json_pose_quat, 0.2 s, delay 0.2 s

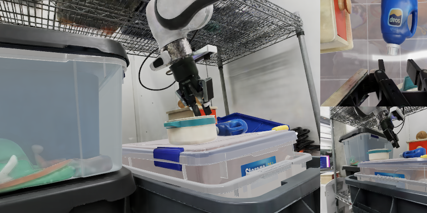R 707 -46 333, 2 -36 -93, -100 -6 0, 40. Camera 267 334 291, 87 -47 13, -46 -88 -9
{"arm": {"position": [0.707, -0.046, 0.333], "rotation": [0.126, 0.717, -0.672, 0.133], "gripper": 0.040}}

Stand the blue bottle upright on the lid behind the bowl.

{"arm": {"position": [0.706, -0.054, 0.333], "rotation": [0.133, 0.704, -0.684, 0.135]}}
